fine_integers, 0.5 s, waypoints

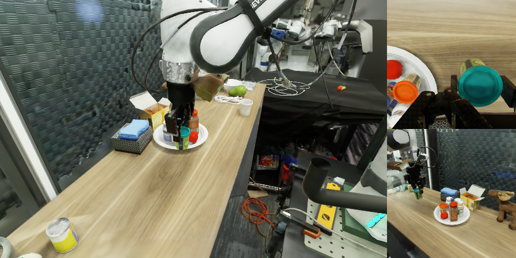R 534 162 142, 3 -2 -100, -14 99 -2, 51. Camera 246 588 470, 43 -74 -52, -86 -50 0
53418,16211,14203,-2167,31016,-323,5083

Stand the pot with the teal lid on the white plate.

59574,8447,13542,1209,31401,-20,1102
